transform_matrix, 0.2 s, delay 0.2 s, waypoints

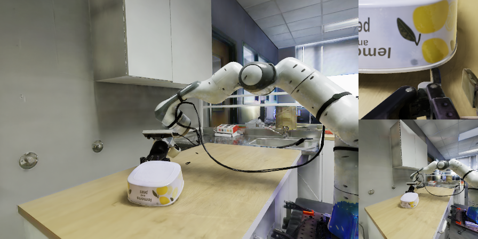R 639 241 30, -28 81 -52, 95 32 0, 28. Camera 69 810 295, 59 -81 -6, -81 -58 -4
matrix: -0.165 0.947 -0.275 0.639 0.498 0.321 0.806 0.241 0.851 -0.004 -0.525 0.030; gripper: 0.028

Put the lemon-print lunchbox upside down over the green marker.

matrix: -0.215 0.940 -0.265 0.661 0.592 0.342 0.730 0.205 0.777 0.000 -0.630 0.068
